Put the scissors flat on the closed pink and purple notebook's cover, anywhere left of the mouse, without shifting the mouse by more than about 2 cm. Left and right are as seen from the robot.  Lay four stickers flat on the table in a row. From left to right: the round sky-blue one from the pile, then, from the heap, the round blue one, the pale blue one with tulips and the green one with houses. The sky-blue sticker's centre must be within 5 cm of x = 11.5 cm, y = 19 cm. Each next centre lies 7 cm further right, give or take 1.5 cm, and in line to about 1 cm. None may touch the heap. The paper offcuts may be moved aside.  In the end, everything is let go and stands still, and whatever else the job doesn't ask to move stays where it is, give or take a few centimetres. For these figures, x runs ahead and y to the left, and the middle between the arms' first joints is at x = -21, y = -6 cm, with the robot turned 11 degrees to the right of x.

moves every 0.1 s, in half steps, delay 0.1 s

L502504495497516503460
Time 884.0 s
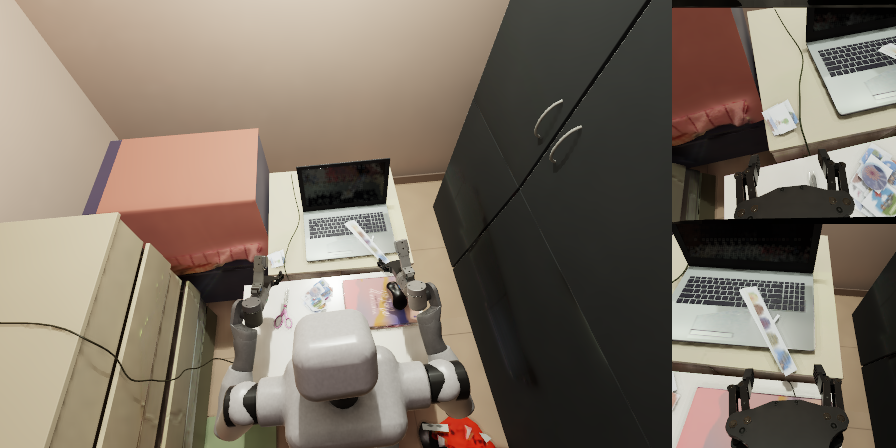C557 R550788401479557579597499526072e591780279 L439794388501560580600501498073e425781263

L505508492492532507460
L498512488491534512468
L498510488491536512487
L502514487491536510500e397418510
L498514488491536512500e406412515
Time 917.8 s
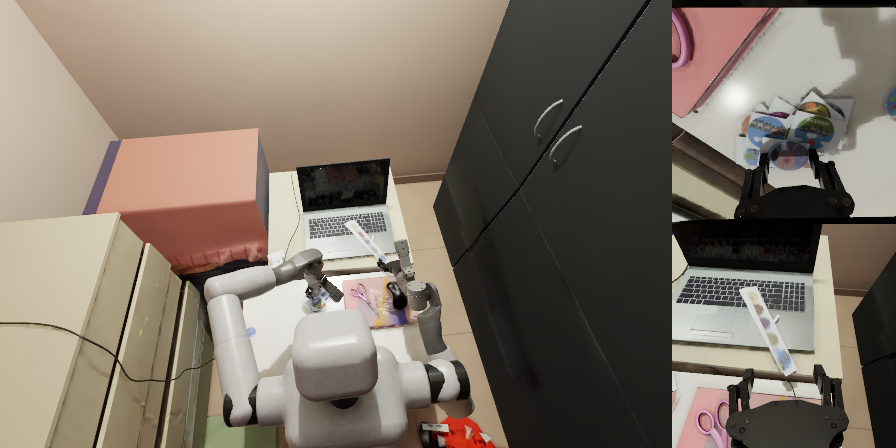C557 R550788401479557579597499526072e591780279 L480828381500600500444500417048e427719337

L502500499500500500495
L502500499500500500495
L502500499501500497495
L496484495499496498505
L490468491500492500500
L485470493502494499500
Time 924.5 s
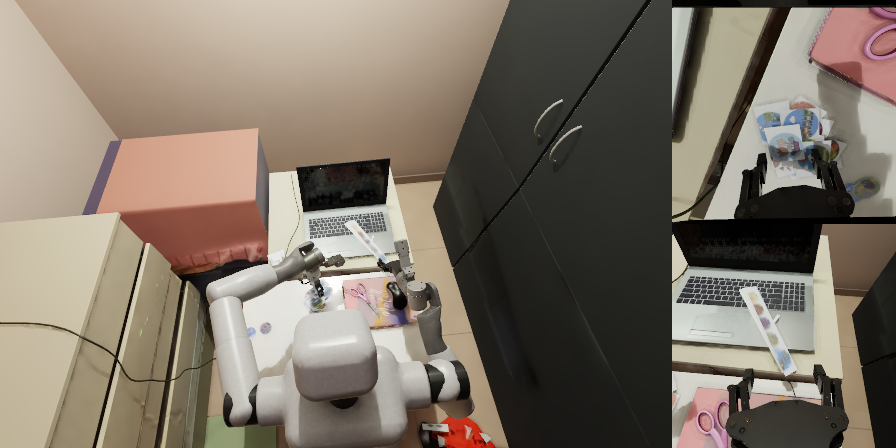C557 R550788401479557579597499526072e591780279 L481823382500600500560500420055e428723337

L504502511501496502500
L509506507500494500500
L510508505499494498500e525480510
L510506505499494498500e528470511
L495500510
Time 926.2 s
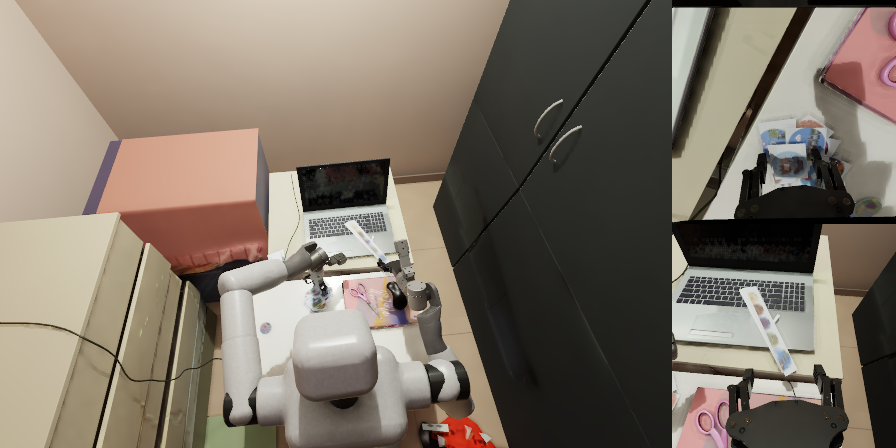C557 R550788401479557579597499526072e591780279 L484828384500600501565500424055e437716340

Le511492502
L499500498e511488502
hold
hold
hold
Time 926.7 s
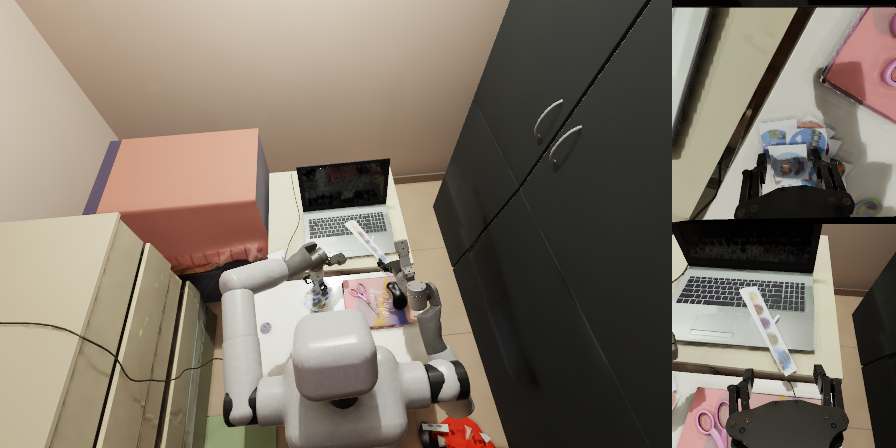C557 R550788401479557579597499526072e591780279 L483828384500600501565500424055e438715340

hold
L502502499500500500483
L502502499500498500483
L500502500500498500489
L500502500500500500495
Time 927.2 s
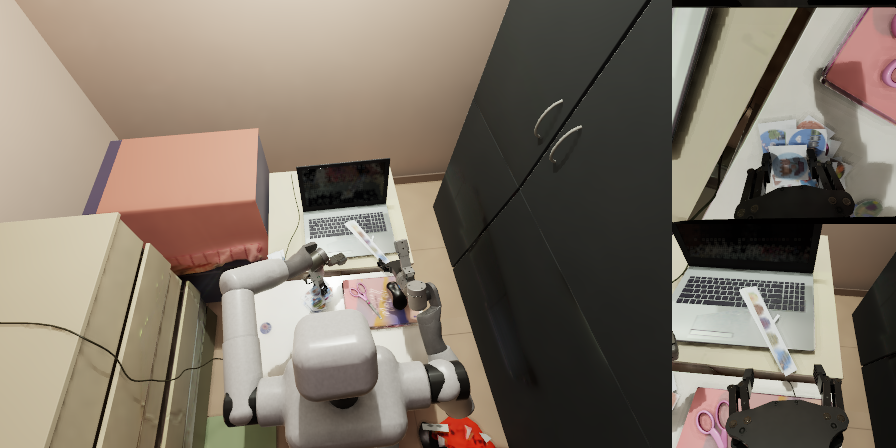C557 R550788401479557579597499526072e591780279 L484828384500600501565501424045e439715340

L500502500500500500495
L500502500500500500494
L496486495500504500505
L490470491500508500500
L483470489501508502500
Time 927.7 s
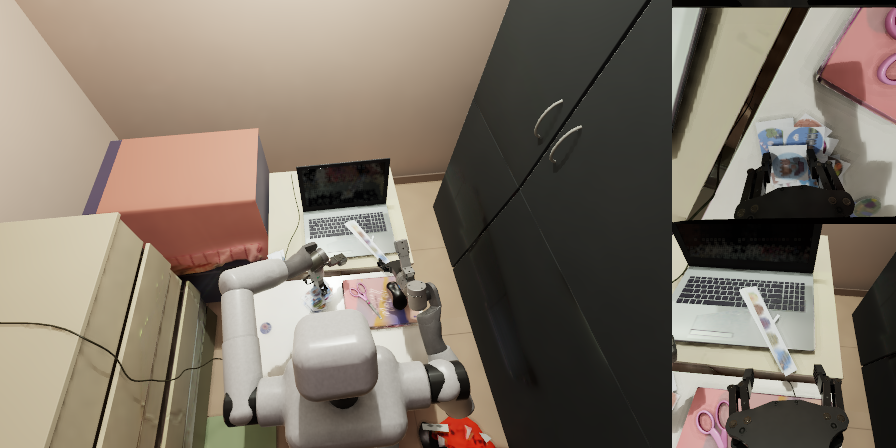C557 R550788401479557579597499526072e591780279 L484827383500600500563500423045e437714340

L480480486501506502500
L466492470500510500500
L451496460500514500500
L444498450498514501500
L445496448500514500500
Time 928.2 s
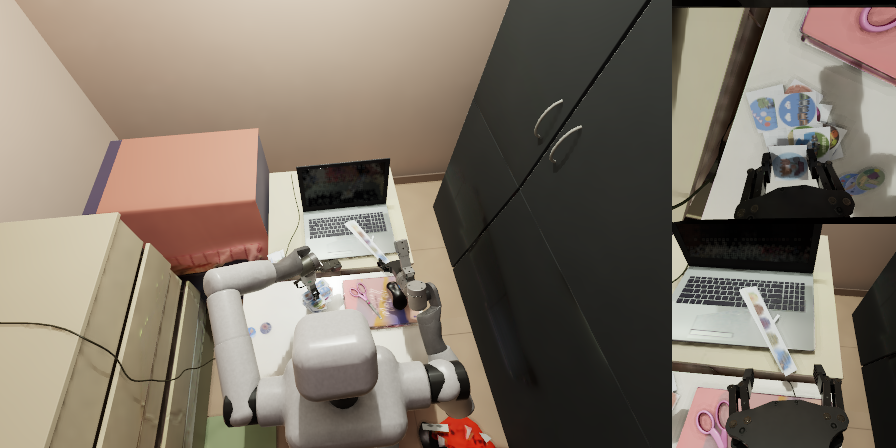C557 R550788401479557579597499526072e591780279 L476824376500600500556500417045e429708337

L464496466500508500500
L464498466498508501500
L455498459501514502500
L462498467501508502500e455502476
L465496464500508500500e451508471
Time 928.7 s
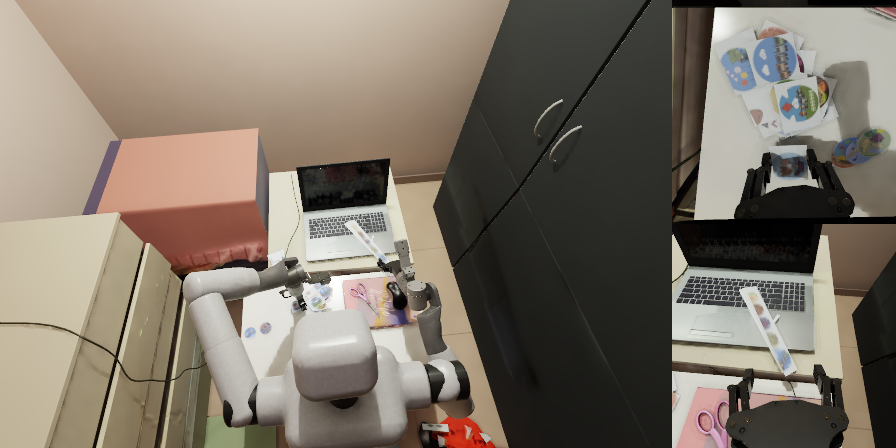C557 R550788401479557579597499526072e591780279 L465824366499600500547501412045e419704332

L460498455499512498500
L470500464497508499500
L468502471500508500500
L466506470500510500500e459512468
L464508464498508501500e455518465
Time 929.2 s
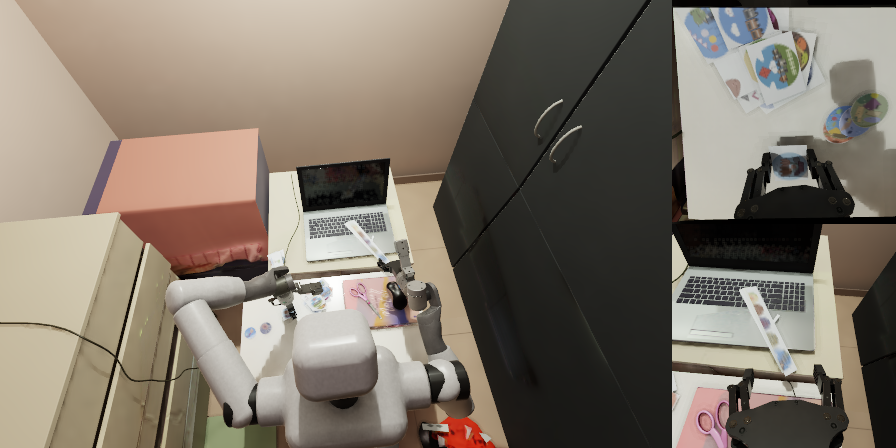C557 R550788401479557579597499526072e591780279 L456824358500600501539501408045e409704326

L485504478
L490508484499504498500
L489514487500506500500
L486516484498506501500e483522487
L489514487e482526485
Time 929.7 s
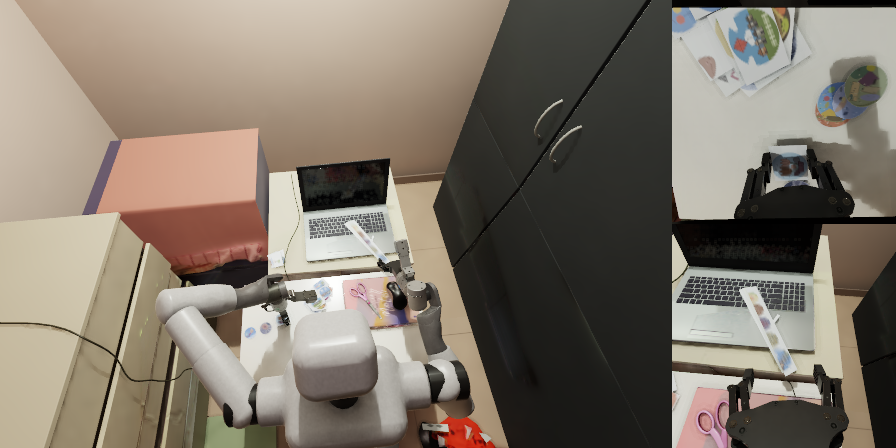C557 R550788401479557579597499526072e591780279 L452827353500600500534500406045e404706321

L494512489499502498500
L495508491
L492508490500502500500
L490510491500504500500
L494508494e488518490
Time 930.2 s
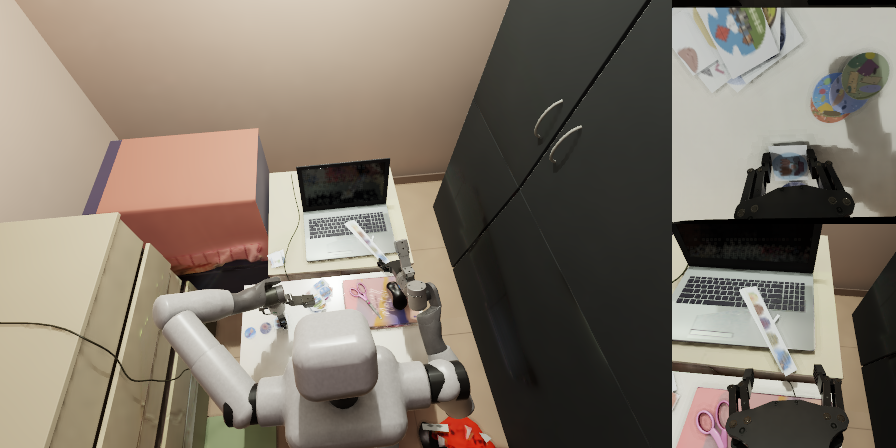C557 R550788401479557579597499526072e591780279 L450829351500600500531500405045e401710319

L496504495e490518491
hold
hold
hold
L500496500500500500514
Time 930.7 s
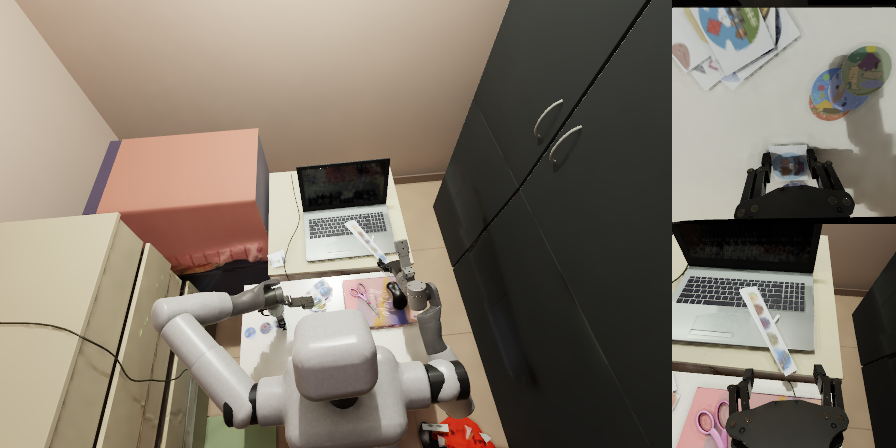C557 R550788401479557579597499526072e591780279 L449830350500600500530500405045e400712318

L500494500500500500514
L506476506501494502510
L515458512501488502500
L526464520502488499500
L532478523502490499500
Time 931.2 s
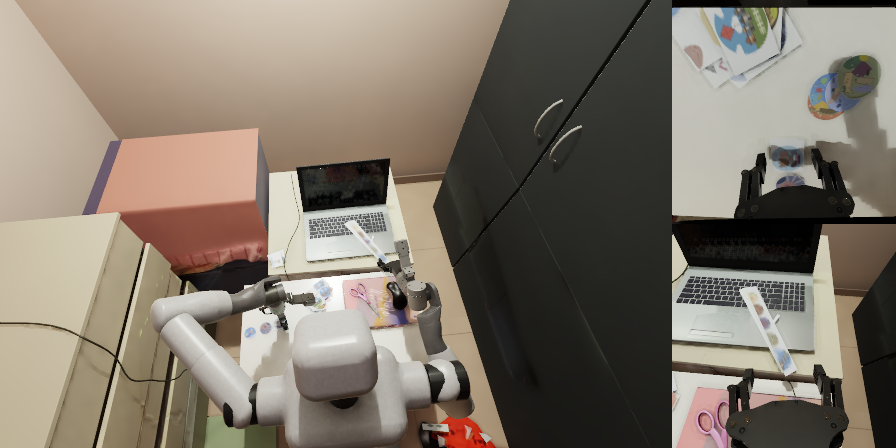C557 R550788401479557579597499526072e591780279 L451825351499600499535500406058e400711318

L547492530502488499500
L559500538502484499500
L547502530500488500500e542502538
L546502528500488500500e546494539
L543498536501488502500
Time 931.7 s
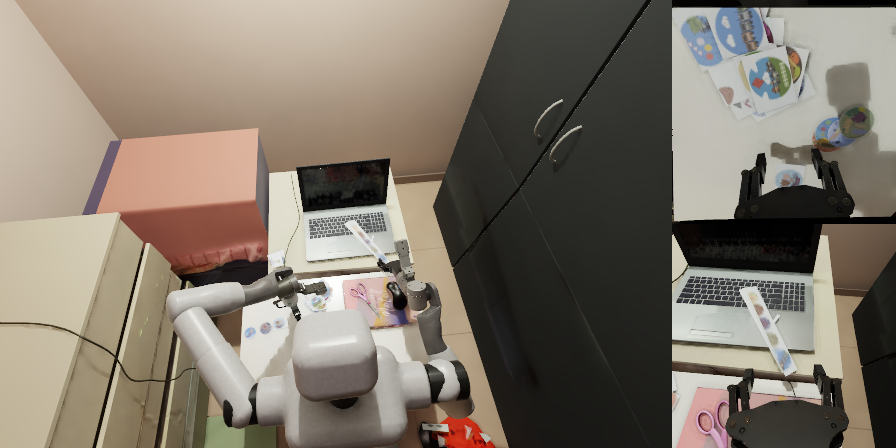C557 R550788401479557579597499526072e591780279 L463824358500600500547499412058e407714325

L544498533502490499500
L537500525502490499500
L530502519500492500500e542482527
L525502516500494500500e546470526
L511500519501496504500
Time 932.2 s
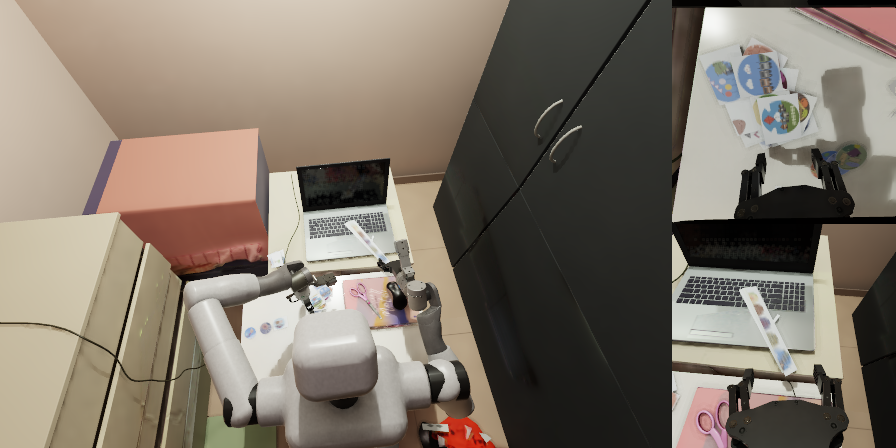C557 R550788401479557579597499526072e591780279 L473824364501600500554499416058e416714331

L509500514501496504500
L507500508
L508504505500496500500e525478510
L508508505e528478513
L502506512501498504500
